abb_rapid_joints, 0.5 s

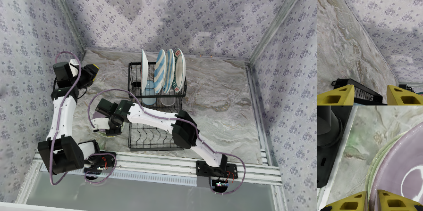R joints 74 134 123 -55 -14 -31, 109 239 103, -13 45 -88, 95 31 2, 7. L joints 17 63 51 -17 35 -51, 351 323 257, 86 -30 -40, 23 -48 85, 27. Camera -195 -22 947, 49 3 -87, 9 -100 1
T_ROB_R: MoveAbsJ [74.3,134.0,123.3,-54.8,-14.0,-31.0], vmax, fine, tool0;
T_ROB_R: g_MoveTo 7.5;
T_ROB_L: MoveAbsJ [17.3,63.0,51.5,-16.9,34.9,-50.6], vmax, fine, tool0;
T_ROB_L: g_MoveTo 27.2;

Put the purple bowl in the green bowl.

T_ROB_R: MoveAbsJ [74.3,132.6,118.3,-49.9,-14.0,-30.9], vmax, fine, tool0;
T_ROB_R: g_MoveTo 0.0;
T_ROB_L: g_MoveTo 28.0;
